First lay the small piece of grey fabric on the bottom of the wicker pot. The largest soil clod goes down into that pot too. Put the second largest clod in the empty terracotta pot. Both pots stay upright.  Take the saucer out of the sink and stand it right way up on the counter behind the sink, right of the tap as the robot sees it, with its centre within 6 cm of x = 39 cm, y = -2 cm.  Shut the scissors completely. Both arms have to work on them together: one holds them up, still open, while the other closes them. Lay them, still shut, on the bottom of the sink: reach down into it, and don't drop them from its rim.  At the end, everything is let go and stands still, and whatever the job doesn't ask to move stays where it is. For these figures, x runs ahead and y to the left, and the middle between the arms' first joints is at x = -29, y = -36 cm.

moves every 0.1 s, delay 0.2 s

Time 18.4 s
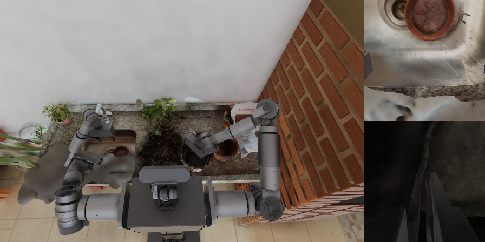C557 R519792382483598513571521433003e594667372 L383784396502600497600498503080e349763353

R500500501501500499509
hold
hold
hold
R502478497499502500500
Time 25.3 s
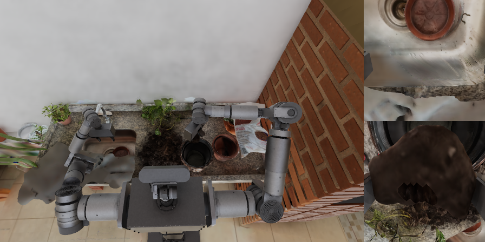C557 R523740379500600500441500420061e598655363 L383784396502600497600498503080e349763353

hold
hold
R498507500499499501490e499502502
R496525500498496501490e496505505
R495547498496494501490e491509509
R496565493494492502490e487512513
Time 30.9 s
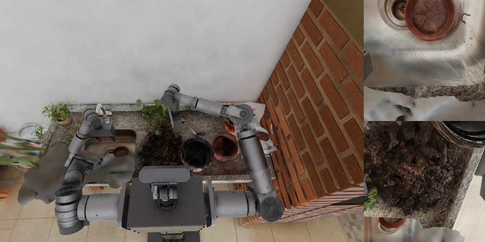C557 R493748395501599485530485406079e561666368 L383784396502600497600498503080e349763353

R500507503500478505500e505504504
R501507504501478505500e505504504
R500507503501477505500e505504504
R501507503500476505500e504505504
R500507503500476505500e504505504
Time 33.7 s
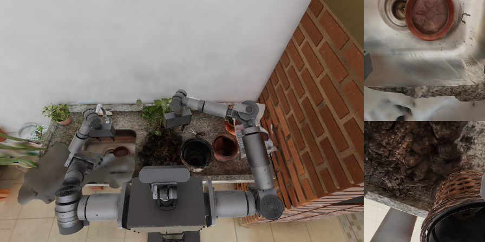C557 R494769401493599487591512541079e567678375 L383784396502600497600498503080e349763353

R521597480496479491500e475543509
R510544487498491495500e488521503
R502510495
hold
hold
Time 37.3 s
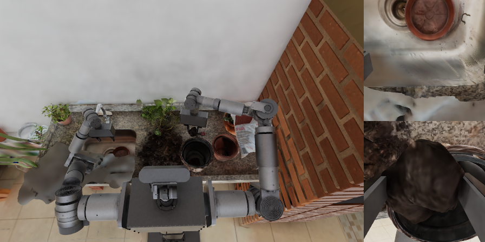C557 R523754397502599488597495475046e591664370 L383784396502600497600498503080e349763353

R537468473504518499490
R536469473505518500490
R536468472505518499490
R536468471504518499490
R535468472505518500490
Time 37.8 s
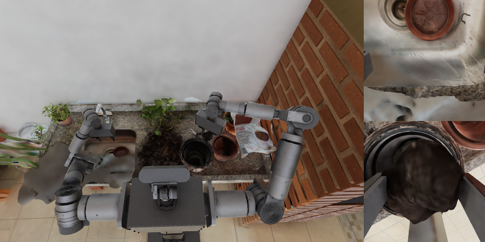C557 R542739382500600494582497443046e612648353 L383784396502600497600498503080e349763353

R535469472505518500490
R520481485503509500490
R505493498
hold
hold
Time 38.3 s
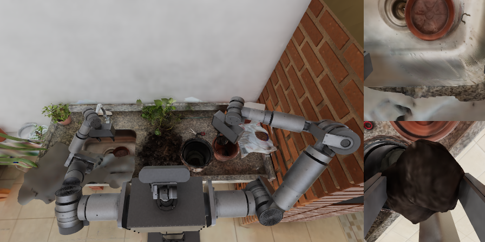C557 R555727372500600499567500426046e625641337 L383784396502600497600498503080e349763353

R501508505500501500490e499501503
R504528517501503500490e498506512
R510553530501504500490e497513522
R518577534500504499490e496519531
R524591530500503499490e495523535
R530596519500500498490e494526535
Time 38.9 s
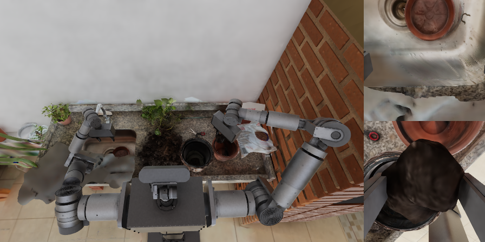C557 R558747384499600503564503423046e624645343 L383784396502600497600498503080e349763353

R531594506498498498490e494528534
R528582494496496499490e494527530
R522562488497496500490e496521522
R514538488498497500490e497513513
R505515493e498506506
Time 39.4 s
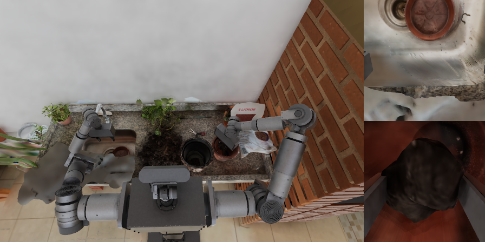C557 R571791389499600502567502425046e621656358 L383784396502600497600498503080e349763353

R501503498
hold
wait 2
R500504500
R500507500499501500490
R500507500
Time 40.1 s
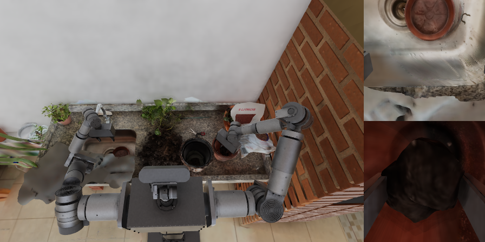C557 R572795388499600501568501427046e620659361 L383784396502600497600498503080e349763353

R500507500
R500504500500500500514
R500502500500500500513
R500500500500500500509
hold
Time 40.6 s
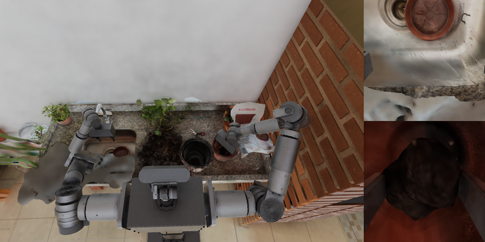C557 R572797388500600500567500426060e620660362 L383784396502600497600498503080e349763353

hold
hold
R498479499500502500500
R496458497500503500500
R489449498501507500500
R485450498501512500500
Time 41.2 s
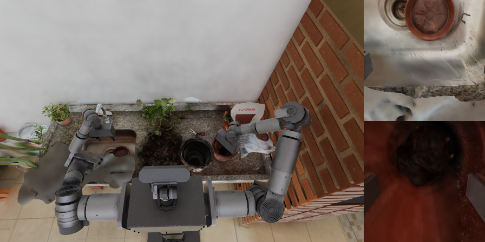C557 R571789387500600499565500424060e620657359 L383784396502600497600498503080e349763353

R484454511502509501488
R484457524502504501488
R484464534
R485470540e484500509
R486473542
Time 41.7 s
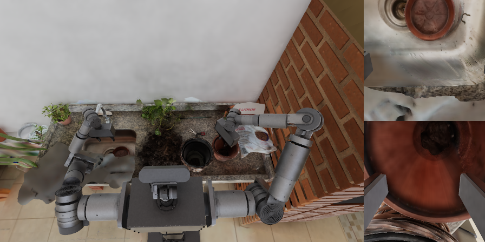C557 R564766394499600500555501417049e618649352 L383784396502600497600498503080e349763353

R486473541
R485474541
R486474542
R491486523
R495497506
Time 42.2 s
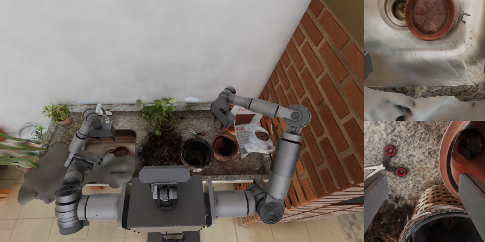C557 R556751416499600501555501416049e610650357 L383784396502600497600498503080e349763353

hold
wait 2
L502503502500498500500e500500500
L509512507499493500500e499500499
L516525512499488499500e498500499
L521538516498483500500e497501498
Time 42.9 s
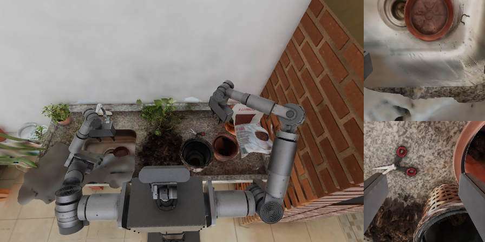C557 R556750417499600501555501416049e607651359 L385786398503600497600497508080e349763353

L522549517497478501500e497501498
L521559518498476501500e496502497
L516566515499475502500e496503496
L510571512499474503500e496503496
L505569509500477503500e497502497
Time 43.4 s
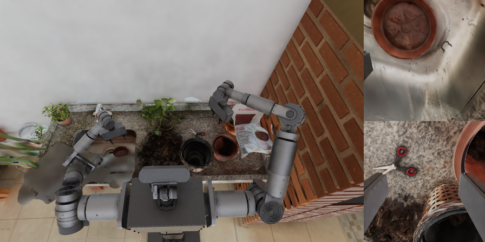C557 R556750417499600501555501416049e607651359 L396813409505600497587497549080e347764352

L499564505501480504500e497502497
L496556501501483504500e498502497
L495541500501487502500e498502498
L496524500501493501500e499501499
L498509499e500500500
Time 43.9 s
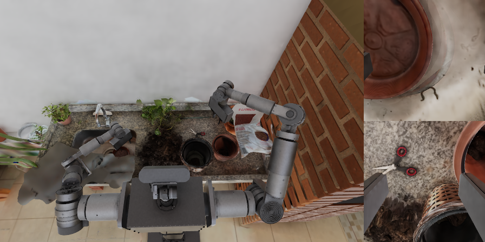C557 R556750417499600501555501416049e607651359 L397844413501600500564499577080e346765351

L499502499
hold
hold
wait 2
L500505500499500500460
L500509500499500501460
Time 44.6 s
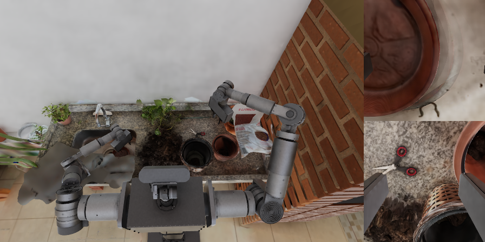C557 R556750417499600501555501416049e607651359 L396846412500600501562499578080e346766350

L500510500500500501473e511516493
L502510500500500500489e513520491
L504512498499499499495
L502510498
L501508499
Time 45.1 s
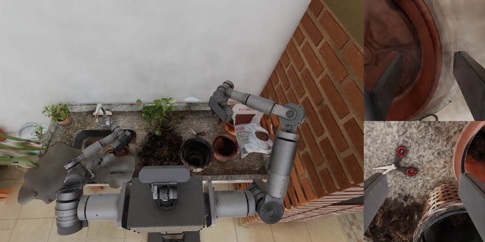C557 R556750417499600501555501416049e607651359 L396852412499600500561501579034e350771348

L500508500e507510494
L500505500500500500466e506509495
L503503498500500499466
L501500500500500500486
L500500500500500500490
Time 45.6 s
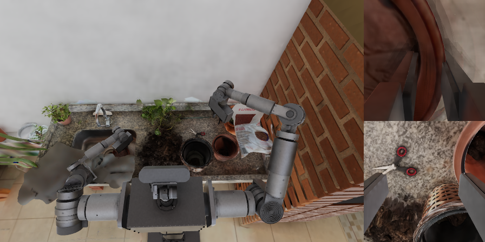C557 R556750417499600501555501416049e607651359 L396854413499600500562500579010e351773347

L500500500500500500490
L500500500500500500490
L500477498500502500490
L499454496500505500490
L498446494501511499492
L496447489501517500500
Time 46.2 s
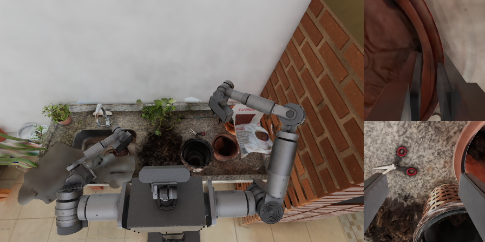C557 R556750417499600501555501416049e607651359 L397843410499600499566501575004e349770348

L497451492501519500500
L502454496501518500500e495485508
L503463501501518500500e502489510
L506472504500518500497
L507475506500518500497
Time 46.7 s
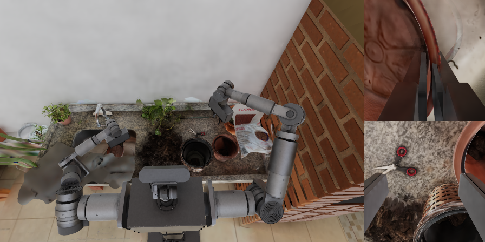C557 R556750417499600501555501416049e607651359 L396822407499600499586501550003e344762352

L508475508501518500497
L508474509501518500497
L509474508500518500497
L509474509501518500497e512491512
L510474509501518500497e513492511
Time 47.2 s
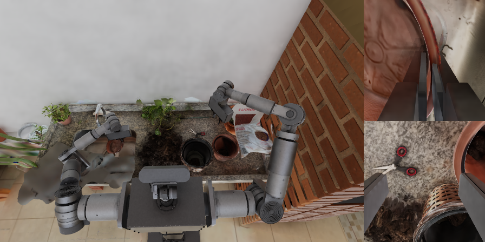C557 R556750417499600501555501416049e607651359 L400809410499600499598501517003e346754358

L512476508500518499497
L510475509500518499497
L509474509501518500497
L510474509501518500497
L510475509501518500497e514488511
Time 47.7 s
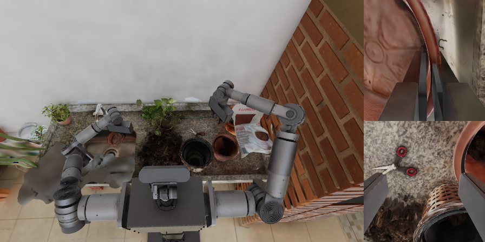C557 R556750417499600501555501416049e607651359 L405795414499600500598501478003e351746365

L509475509501518500498e515490510
L511475508500518499498
L511474508500518500498
L506484505501510500498
L502495502e504501501
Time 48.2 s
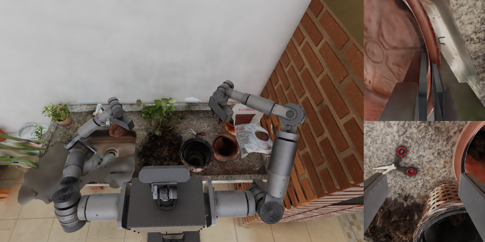C557 R556750417499600501555501416049e607651359 L409783418499600500586501449003e356741369

Le504504500
hold
hold
hold
hold
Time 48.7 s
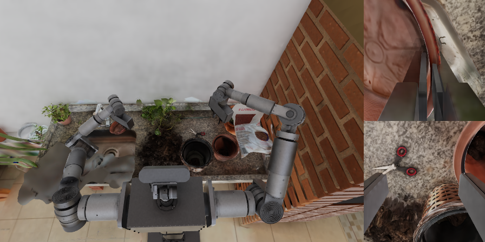C557 R556750417499600501555501416049e607651359 L410782418499600500585501447003e357740370

L500503502e501502500
L500510508502504501498e502506499
L499518515506509502498e502513497
L498527520508512503498e502520494
L497533522508515504498e503523492
L496535524509518506498e503525491
L496535523510519508498e504527489
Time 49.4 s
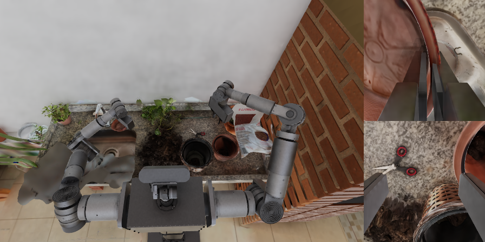C557 R556750417499600501555501416049e607651359 L408792428496599513573512433003e358746368

L496533521509519509498e503526488
L497529517508519509498e503524489
L498524513507516508497e502521489
L499519509505512506497e502516491
L500511504502507504498e501509495
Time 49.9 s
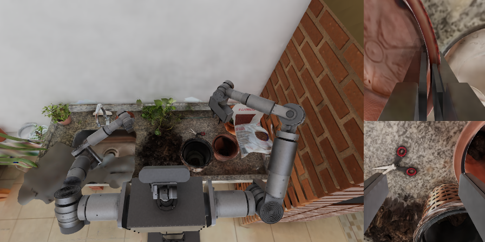C557 R556750417499600501555501416049e607651359 L406806440487593533541535416003e360757364

L500505501501502502498e501503498
hold
hold
hold
hold
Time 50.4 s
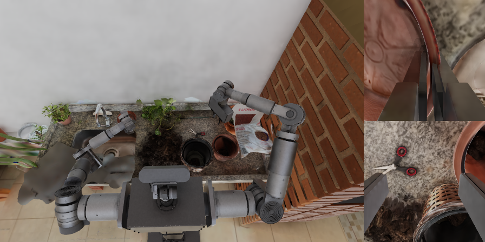C557 R556750417499600501555501416049e607651359 L406809441486592536534539414003e361761362

L500503499499501500497
L499505499
L499505500
L500505500e507512494
L500503500500500499520e507512495
L502503498499500499520
L500501499500500500508
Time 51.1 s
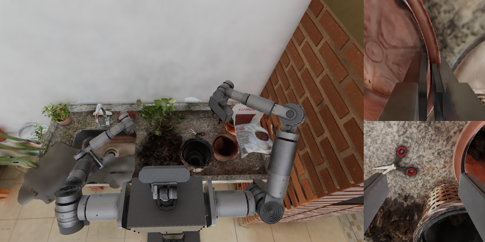C557 R556750417499600501555501416049e607651359 L406811441487592536534538414014e362763361

hold
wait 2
L503487492498497497500
L507473484496495495500
L508475485495493491500
L508484486494491488500
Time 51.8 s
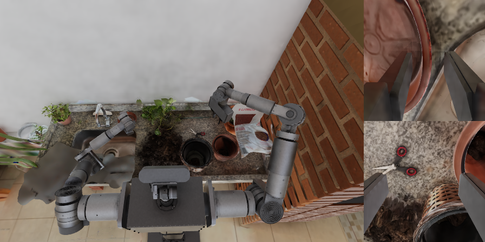C557 R556750417499600501555501416049e607651359 L407807437489594532539534414022e362764360

L507488485492489487500
L508489485492489487500
L508489486493490488500
L508489486493489488500
L508489485492489487500
